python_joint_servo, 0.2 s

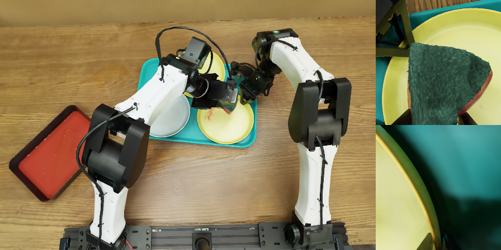R joints 6 142 117 -80 -18 -34, 413 -151 20, -26 28 -93, 59 -72 -38, 4. L joints -28 126 98 -44 34 74, 385 -61 89, -5 -62 -78, -95 27 -16, 31. Camera 66 35 788, 33 1 -94, -2 -100 -1
right.servo_j([0.111, 2.475, 2.036, -1.388, -0.321, -0.602])
right.gripper.move(0.004)
left.servo_j([-0.480, 2.198, 1.705, -0.773, 0.597, 1.297])
left.gripper.move(0.031)

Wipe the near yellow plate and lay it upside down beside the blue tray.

right.gripper.move(0.000)
left.servo_j([-0.498, 2.253, 1.609, -0.659, 0.575, 1.251])
left.gripper.move(0.000)
